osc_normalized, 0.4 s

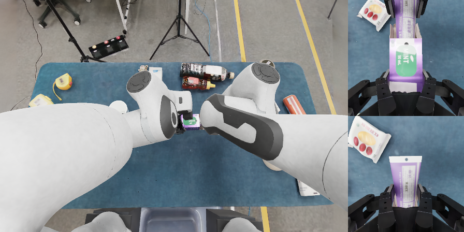R 419 -141 144, 0 15 -99, -100 -6 -1, 40. L 410 -15 134, 3 -37 -93, -100 -7 0, 51. Camera 159 12 831, 37 1 -93, 4 -100 1

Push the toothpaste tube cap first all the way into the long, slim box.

[0.000, 0.024, -0.014, 0.041, 0.002, -0.002, 1.00, 0.000, 0.000, 0.000, 0.000, 0.000, 0.000, 0.74]
